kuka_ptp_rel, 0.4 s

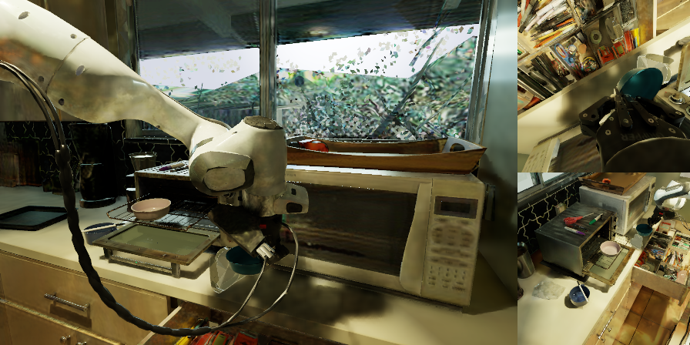R joints -21 17 -13 -108 28 132 -31, 579 -317 105, 27 15 -95, 32 92 23, 4. Camera 32 -610 437, 86 48 -18, 49 -87 -1

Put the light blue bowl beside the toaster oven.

PTP_REL {A1 -0.01, A2 0.00, A3 0.00, A4 0.05, A5 -0.01, A6 -0.04, A7 0.02}
GRIP(0.0)
